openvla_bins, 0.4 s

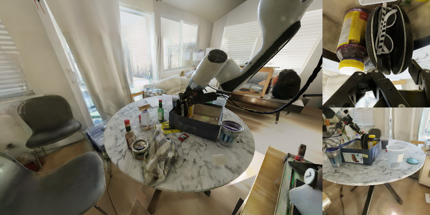R 159 -48 684, -15 42 89, -95 18 -24, 46. Camera 454, -3 -89 -45

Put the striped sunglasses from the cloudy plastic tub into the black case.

130 112 111 113 130 123 254
